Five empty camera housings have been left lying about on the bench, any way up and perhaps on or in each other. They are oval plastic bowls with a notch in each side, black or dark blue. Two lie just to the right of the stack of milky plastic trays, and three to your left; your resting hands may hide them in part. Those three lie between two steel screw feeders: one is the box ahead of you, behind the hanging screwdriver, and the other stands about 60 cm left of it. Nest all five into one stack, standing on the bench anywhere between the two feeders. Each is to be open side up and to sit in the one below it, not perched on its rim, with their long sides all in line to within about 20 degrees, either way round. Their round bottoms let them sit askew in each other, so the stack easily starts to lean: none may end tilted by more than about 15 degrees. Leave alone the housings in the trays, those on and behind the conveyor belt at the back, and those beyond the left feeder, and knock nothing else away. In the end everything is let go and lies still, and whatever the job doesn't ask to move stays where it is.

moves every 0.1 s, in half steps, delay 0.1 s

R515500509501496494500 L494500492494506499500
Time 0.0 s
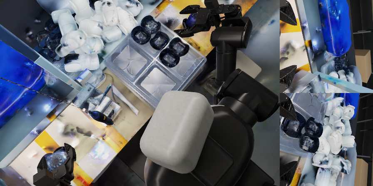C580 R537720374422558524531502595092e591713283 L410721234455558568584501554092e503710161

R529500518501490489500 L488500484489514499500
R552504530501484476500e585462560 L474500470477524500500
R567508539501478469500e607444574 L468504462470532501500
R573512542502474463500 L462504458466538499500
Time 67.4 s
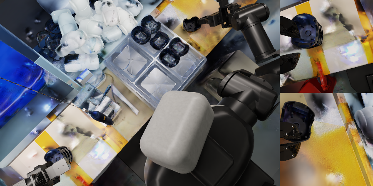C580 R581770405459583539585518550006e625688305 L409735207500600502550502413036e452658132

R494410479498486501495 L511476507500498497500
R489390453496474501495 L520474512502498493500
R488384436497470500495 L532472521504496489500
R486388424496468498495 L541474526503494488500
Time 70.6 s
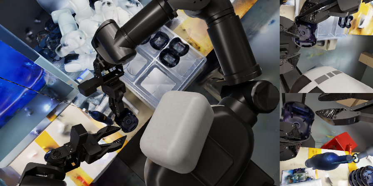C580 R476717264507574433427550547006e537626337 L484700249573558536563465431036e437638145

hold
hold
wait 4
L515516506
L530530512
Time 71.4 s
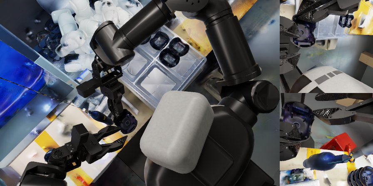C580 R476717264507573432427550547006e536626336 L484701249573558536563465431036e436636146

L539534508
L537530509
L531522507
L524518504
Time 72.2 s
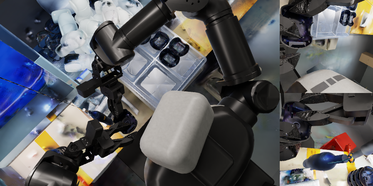C580 R476717264507573432427550547006e536626336 L493709252573558536563464431036e431631155

L500498500500502500464
L500498500500502500464
L498500501500500500474
L500500500500500500484
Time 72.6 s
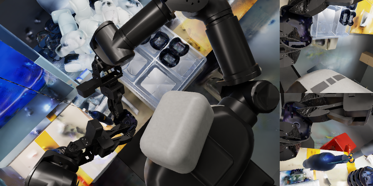C580 R476717263507573432427551547006e536626336 L493709252573558535562464430017e431630156

L500500500500500500484
L500500500500500500484
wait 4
R500500500500500500520
R500500500500500500520
R501500502500500500517
R501500502500500500507
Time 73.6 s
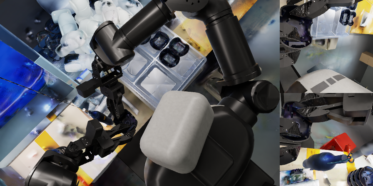C580 R476717263507573432427550547023e536626336 L493709252573558535562464430017e431630156

hold
hold
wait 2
R500486513
R498472527
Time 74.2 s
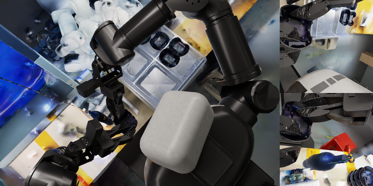C580 R476717264507573432427551546025e536626337 L493709252573558535562464430017e431630156

R494464535
R493462536
R495478522
R495492509
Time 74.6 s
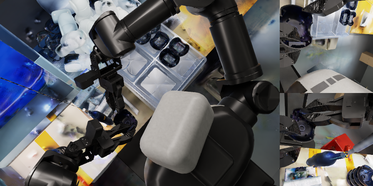C580 R475710270507573432427550547025e539623337 L493709252573558535562464430017e431631155

hold
hold
R500490510 L490506480
R499482518 L482514461501502502490
R517484535502506506500 L464520432504504505490
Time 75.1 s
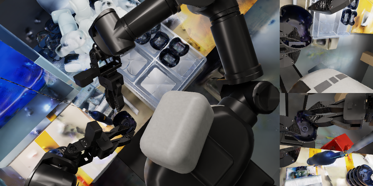C580 R475709271507573432427551546025e541622338 L491710249573559535562465430017e435636151

R541490542505510509500 L447520410508504507490
R561496549504514512500 L428514424514500504490e649666395
R570498550504514512500 L410516431515500506490
R574498552504516512500 L387528441510502510490
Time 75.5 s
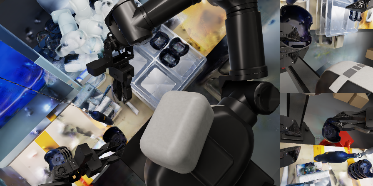C580 R484707280497575434428544553025e556621344 L479714232572561533559472424017e454662132

R574496549506516513500 L376530455509504511490
R575498550505518516500 L368526474509504511490
R572498550505518516500 L365524487507504512490
R573498547504518515500 L365524499507506512490
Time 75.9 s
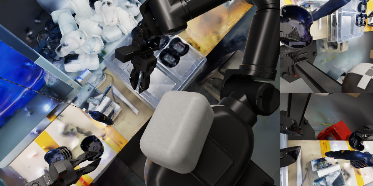C580 R498707291481576438431534563025e585624346 L455719225568564535558483420016e456661131

R571496548504518515500 L365522507507508512490
R573496547504518515500 L383524500503506510490
R541496526502510509500 L414518497499504508490
R539496523502510509500 L405528493495506509490
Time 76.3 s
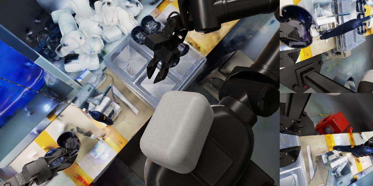C580 R512707301467576444436525572025e614637338 L431721228565566538555494417016e438644144

R550498534503510510500 L389528508502506509490
R552498538501514512500 L373530516503506510490
R539500528501510507500 L405528511501506507490
R526502517501506504500 L432528508498504507490
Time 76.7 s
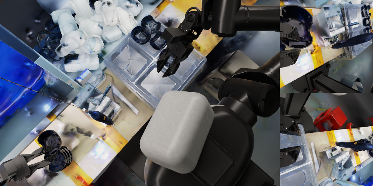C580 R522707308457574449440519578025e629649326 L407725230563569537551500414016e426639167

R512502509 L468516505
R503500500 L488508501
hold
hold
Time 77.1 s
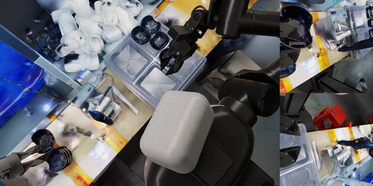C580 R524707310456574449441518578025e632652323 L403727230562570536551500414016e424643173

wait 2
L510502474
L519504447
L527506415
L533508400
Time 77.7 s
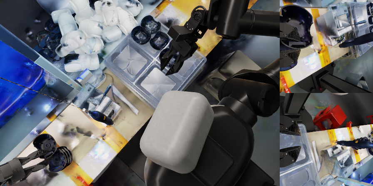C580 R524707309456574449441518578025e632652323 L406728223562570536550500413016e426643168

L528518419
L519526447
L510532474
L504540486
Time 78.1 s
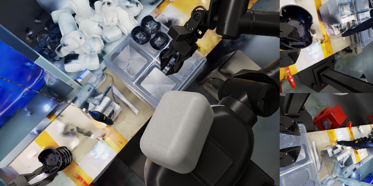C580 R524707309456574449441518578025e632652322 L411733208562570537551500414016e429644159

L502534499
L502528499
L499516498
L499508498
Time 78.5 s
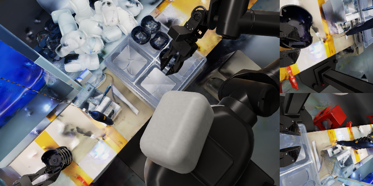C580 R524707309456574449441518578025e632652322 L411737209562570537551501414016e428647161

L502506496
L502504496
L502504496
L502504496
L502504496
L502504496
L502504496
L502502496
L503502498
L503502498
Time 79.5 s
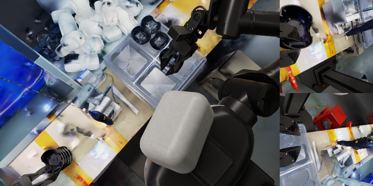C580 R524707309456574449441518578025e632652323 L410738209562570537551501414016e428648162

L502502496
L502502496
L502502496500500500516
L502502496500500500516
L502502499500500500514
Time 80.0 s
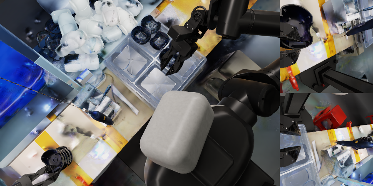C580 R524707309456574449441518578025e632652323 L411738208562570536550500414021e428648162

L497496505503500500506
L498496504
hold
hold
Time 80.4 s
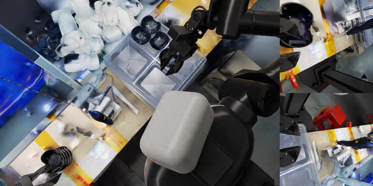C580 R524707309456574449441518578025e632652323 L411738208562570536550500414031e428648162

L498498504
L485484494
L470468485
L464462480
L466464479
L477480487
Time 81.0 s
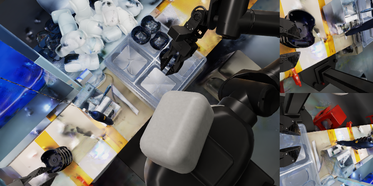C580 R524707309456574449441518578025e632652323 L406732205562569537550501414031e428648162

L492496496
hold
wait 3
L492486493
L484472490
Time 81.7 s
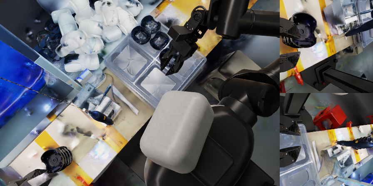C580 R524707309456574449441518578025e632652323 L404730204562569536550500414031e428648162

L469452486
L462440481
L465446484
L473458488
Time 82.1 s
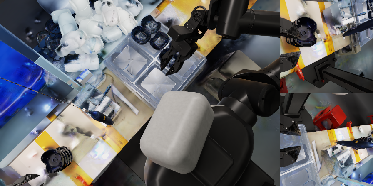C580 R524707309456574449441518578025e632652323 L399721201562569536550500413031e428647162

L486478496
L494494499
hold
hold
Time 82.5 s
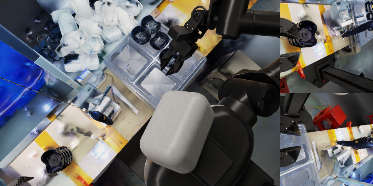C580 R524707309456574449441518578025e632652323 L396717200562569537550501414031e428647162

hold
hold
hold
hold
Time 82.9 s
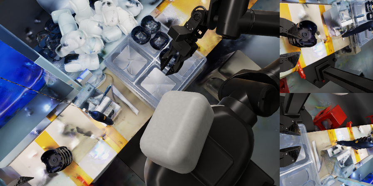C580 R524707309456574449441518578025e632652323 L396717200562570537550501414031e428647162

hold
hold
hold
hold
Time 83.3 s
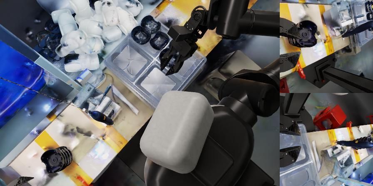C580 R524707309456574449441518578025e632652323 L396717200562570537550501414031e428647162

hold
hold
